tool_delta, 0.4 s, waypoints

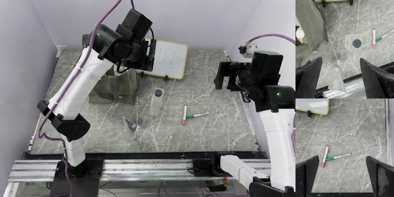R 330 533 410, -3 57 82, 100 0 3, 88. L -7 499 442, 28 75 60, 95 -13 -28, 72. Camera 852, 3 86 51, 100 -4 0

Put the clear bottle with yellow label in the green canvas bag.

R500500500500500500499 L434561598507474508501
